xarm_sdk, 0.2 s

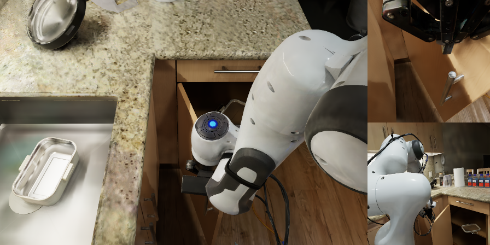R 447 338 -188, 20 -4 -98, -17 -98 0, 0. Camera 2 424 624, 63 -2 -78, -3 -100 0
arm.set_servo_cartesian([446.8, 337.8, -188.3, 179.8, -11.7, -10.0])
arm.set_gripper_position(1)

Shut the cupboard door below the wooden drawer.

arm.set_servo_cartesian([465.0, 283.9, -187.3, 180.0, -12.4, -8.6])
arm.set_gripper_position(2)
